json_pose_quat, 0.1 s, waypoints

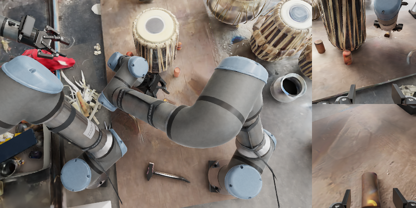R 351 -21 53, -30 -68 -67, -91 41 0, 64. L 515 420 214, -7 -81 -57, -100 9 0, 56. Camera 74 0 989, 26 2 -97, 3 -100 -1
{"right": {"position": [0.351, -0.021, 0.053], "rotation": [0.340, 0.497, -0.767, 0.222], "gripper": 0.064}, "left": {"position": [0.515, 0.420, 0.214], "rotation": [0.339, 0.597, -0.657, 0.312], "gripper": 0.056}}

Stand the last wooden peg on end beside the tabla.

{"right": {"position": [0.343, -0.041, 0.025], "rotation": [0.340, 0.498, -0.767, 0.221]}, "left": {"rotation": [0.339, 0.597, -0.658, 0.310], "gripper": 0.057}}
